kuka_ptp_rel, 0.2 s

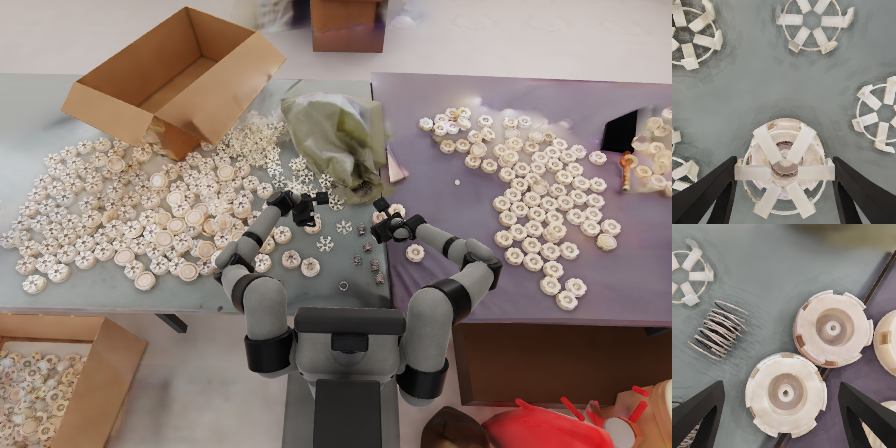R joints -50 36 -71 -77 64 25 0, 525 -125 50, 46 33 -82, 58 -81 0, 73. L joints -36 26 -36 -73 -13 23 -66, 556 126 56, 7 -42 -91, -99 -17 0, 59. Camera -188 19 1233, 52 1 -85, 3 -100 0

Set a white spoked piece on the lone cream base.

R: GRIP(73.3)
L: PTP_REL {A1 0.60, A2 -0.64, A3 0.53, A4 1.60, A5 -0.83, A6 -1.58, A7 0.20}
L: GRIP(53.9)
